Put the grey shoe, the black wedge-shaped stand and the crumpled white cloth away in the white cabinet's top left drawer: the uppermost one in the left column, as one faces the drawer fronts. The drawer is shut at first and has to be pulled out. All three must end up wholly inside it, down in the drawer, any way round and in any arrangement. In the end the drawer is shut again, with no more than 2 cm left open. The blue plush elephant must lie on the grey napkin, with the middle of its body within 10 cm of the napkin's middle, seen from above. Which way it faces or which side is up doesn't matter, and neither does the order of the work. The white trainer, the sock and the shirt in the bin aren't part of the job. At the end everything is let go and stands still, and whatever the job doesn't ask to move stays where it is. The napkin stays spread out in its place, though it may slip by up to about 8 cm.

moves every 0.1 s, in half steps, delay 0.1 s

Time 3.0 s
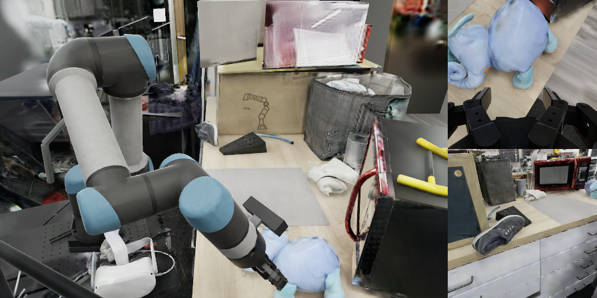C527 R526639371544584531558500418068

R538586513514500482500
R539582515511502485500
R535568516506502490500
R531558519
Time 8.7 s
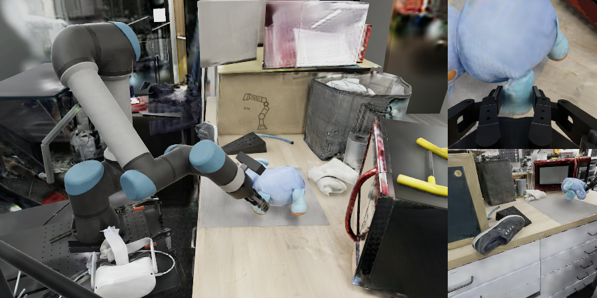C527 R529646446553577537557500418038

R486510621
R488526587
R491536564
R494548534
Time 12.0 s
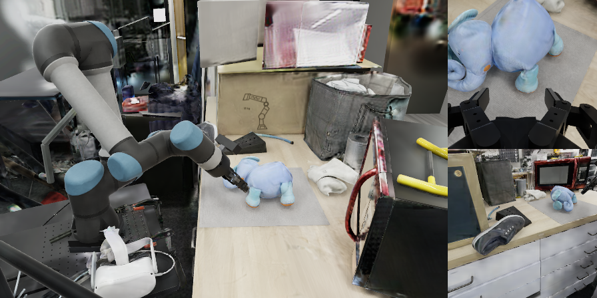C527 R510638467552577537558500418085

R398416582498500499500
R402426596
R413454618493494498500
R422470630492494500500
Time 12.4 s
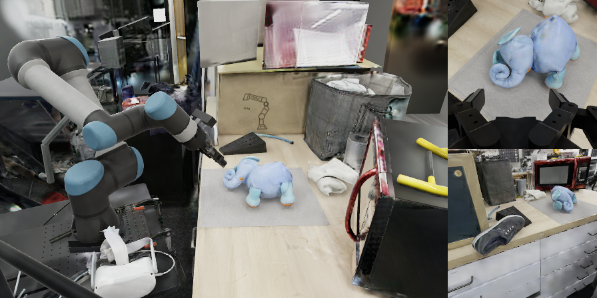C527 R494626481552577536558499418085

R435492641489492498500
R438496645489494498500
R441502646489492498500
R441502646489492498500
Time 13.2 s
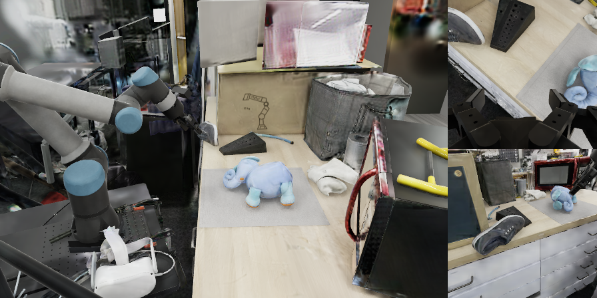C527 R470624535550581531566488426085

R445498647489494498500
R444498645491494498500
R445498647489492498500
R444498645489492498500
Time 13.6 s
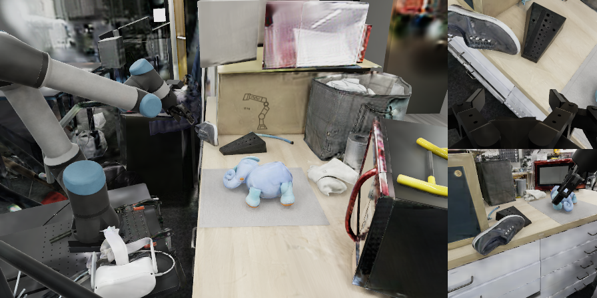C527 R462624558549583527569483429085

R449496632491492498500
R456498618493494498500
R469498584496496499500
R478498561496498499500
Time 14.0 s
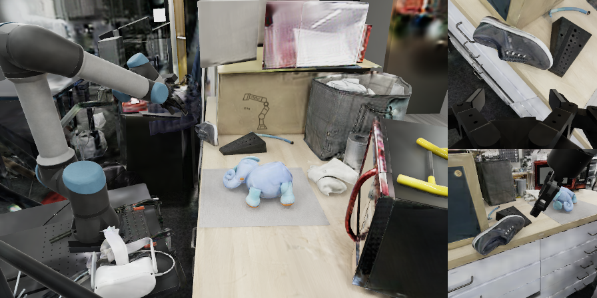C527 R452624583549584525572478434085

R490498527
R497498513
hold
hold
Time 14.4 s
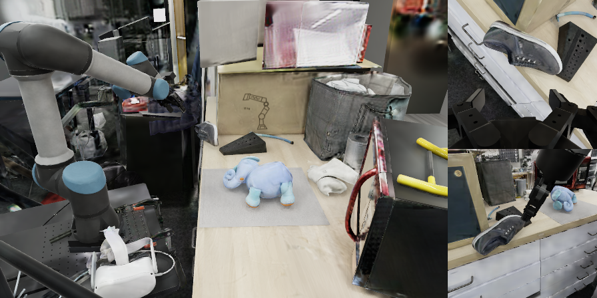C527 R451624586549584524572477435085

hold
R499506513498498500465
R498514527494496499465
R495532557487490497467
R494542576480486494482
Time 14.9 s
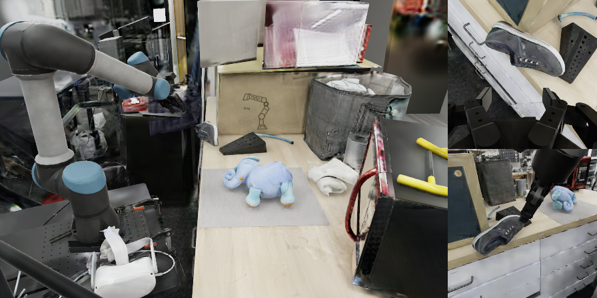C527 R451626589549584523573475436061

R492560605473482492500
R491568617471480491500
R490576630469478491500
R490576628467478491500
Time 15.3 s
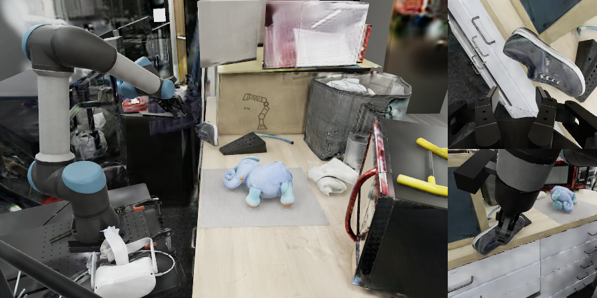C527 R449636608551585515578462449050

R490576630467478491500
R490576628467478491500
R496580627467480491500
R501586625467482491500
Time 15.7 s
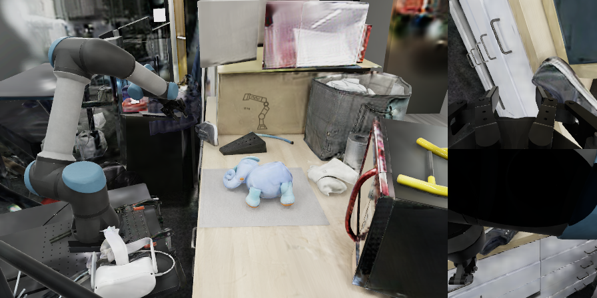C527 R448652634554584504581449472050

R519594615467484491500
R532602606465486492500
R552608586466490494500
R563612575466494494500
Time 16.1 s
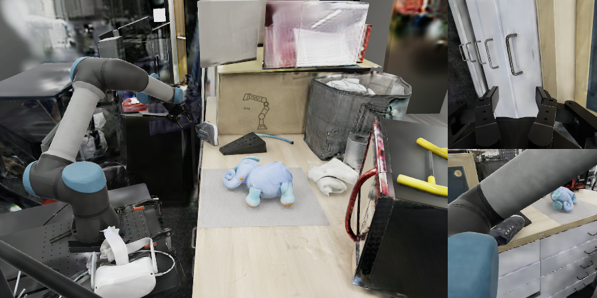C527 R452666652558581493580441488050

R568602553472498496500
R568590541476500495500
R551564523483502498500
R539548515487502499500
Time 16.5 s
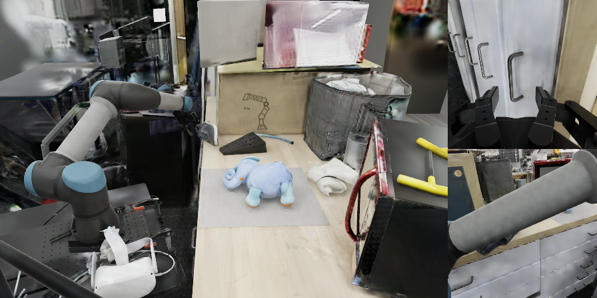C527 R463683662561577481579438500050

R520524506494500499500
R511512502
R503502497
hold
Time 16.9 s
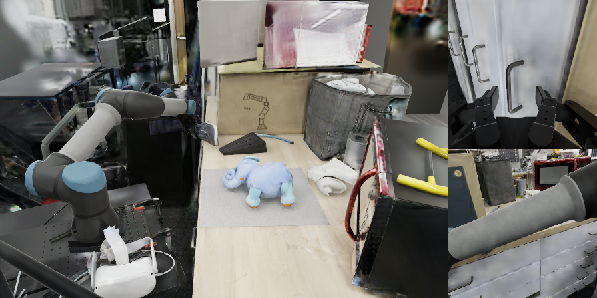C527 R466688663561576478578438502050

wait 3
R502510500
R502522500
R504540499
R503552497
R505560495
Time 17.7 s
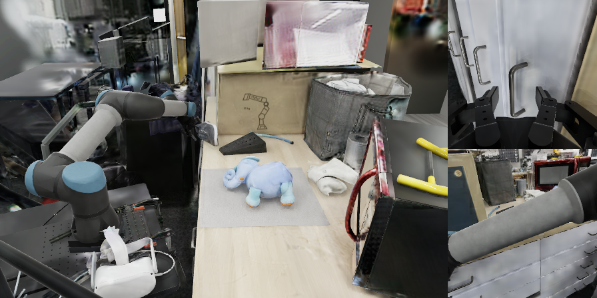C527 R467691663561576478578438502050

R503562495
R503556495
R501548496
R501528498
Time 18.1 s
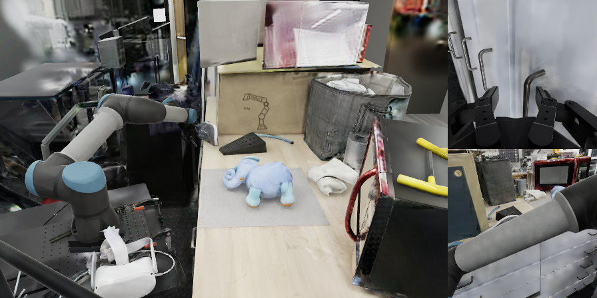C527 R467701663561576478578438502050

R501518498
R489510498
R475508498
R446508497
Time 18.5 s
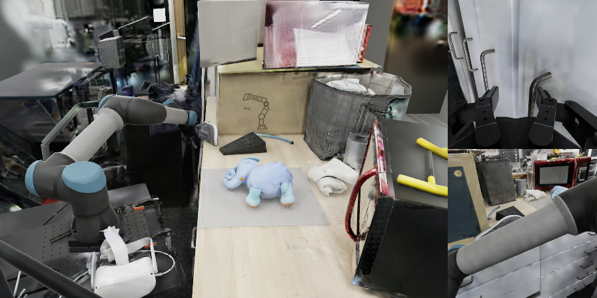C527 R467702663561576478578438502050

R425504497
R398504496
R382504498
R370504496
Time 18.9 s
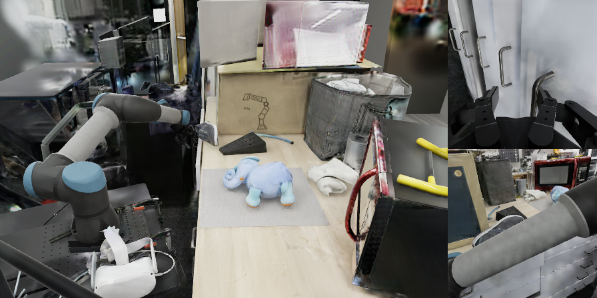C527 R451703662561576477578437502050

R370504496
R370502496
R370502496
R370502496
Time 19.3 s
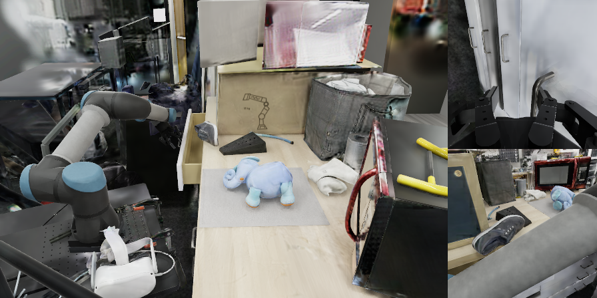C527 R433703662561576477578437502050

R370502496
R382502498
R395502499
R423504498
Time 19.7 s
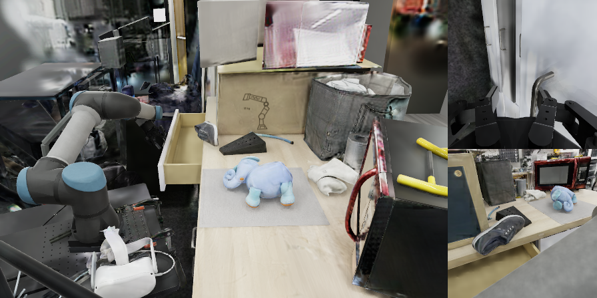C527 R412703661561576477578437502050

R444504499
R471506499
R484506500
R494506499
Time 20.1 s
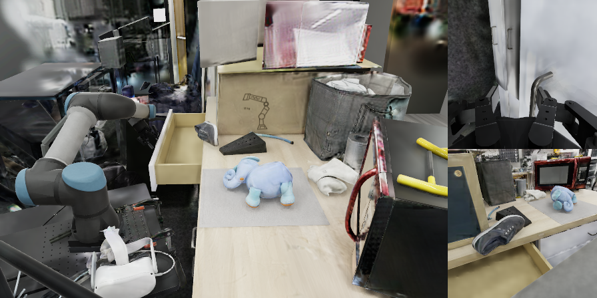C527 R403702661561576477578438502050

R496506499
R496506499
R496504499
R496504499
R496504499
R498490499
R498476500
R500444500500500502500
R502418500501500504500
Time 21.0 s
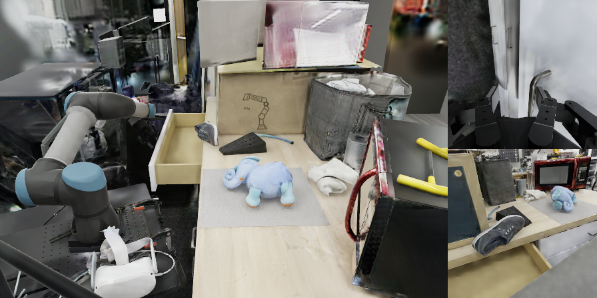C527 R403700661561576477578438502050

R504386501507500519500
R505374503510500533500
R513360495515500546500
R520356487514500548500
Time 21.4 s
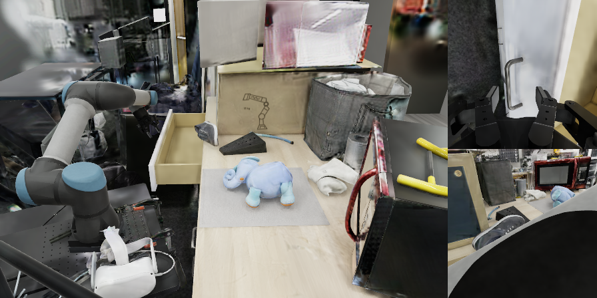C527 R403680661547586481588452500050

R545368458511500536535
R565386437508500523535
R581410410504500507533
R587416407503500503521
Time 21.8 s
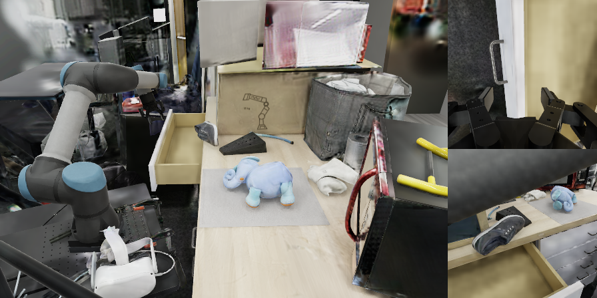C527 R413660651531594485595468498076

R588424403502500500510
R590424402
R592428402504498501500
R596430403505496503500
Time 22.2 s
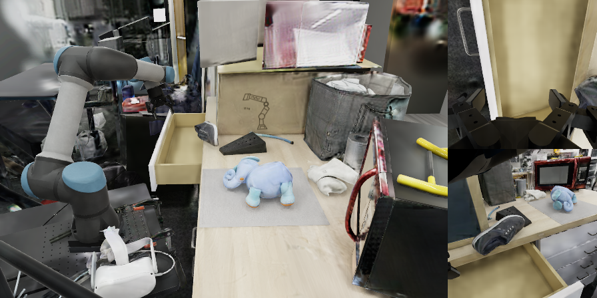C527 R429647633531594486595469498085

R600438404510492508500
R601444406515490511500
R607452408520484516500
R608458412525480517500
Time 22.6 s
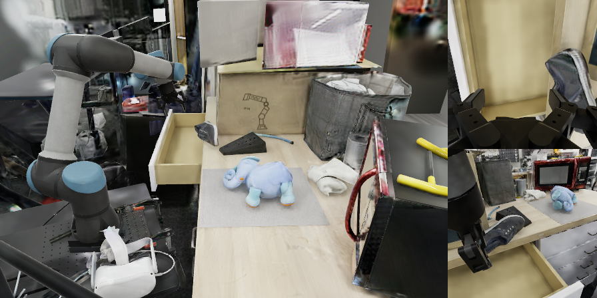C527 R446638616525597495597475502085

R613466415530474522500
R616472417533472525500
R619480422538468528500
R619484424540466529500
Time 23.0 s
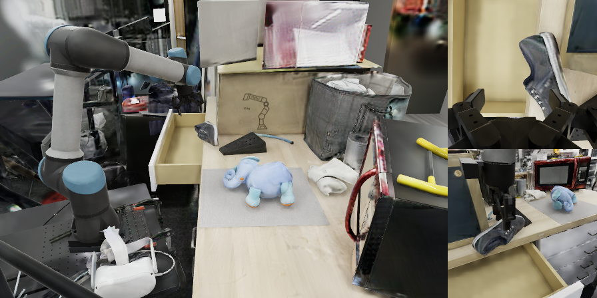C527 R464634604512598514598487513085

R605488433538470528500
R593488441531474525500
R564490458523482517500
R548492470517486510500
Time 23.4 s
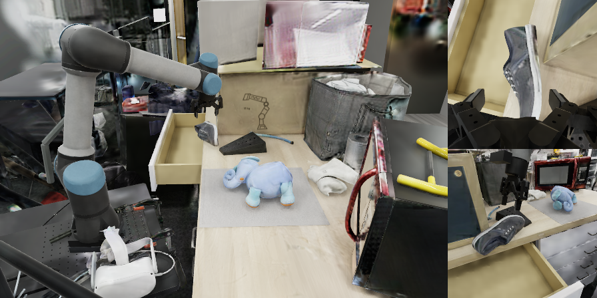C527 R483632592490593535596499529085

R521496487507494504500
R511500493
hold
hold
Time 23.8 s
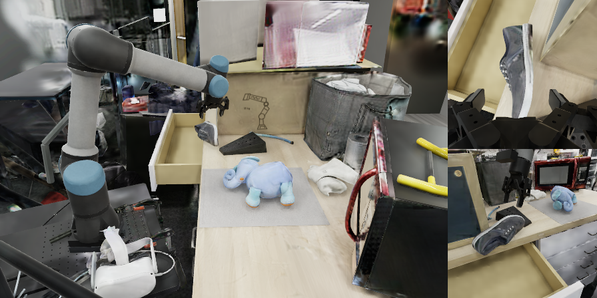C527 R487632590485591539594501533085

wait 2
R500514502
R499528504
R497556511
R492576516
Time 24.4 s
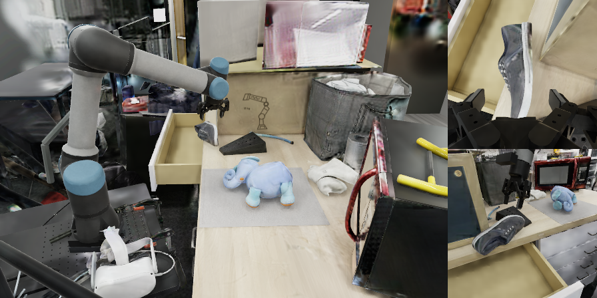C527 R487635590486591540594500533085

R490580519
R488572519
R489560521
R487560522
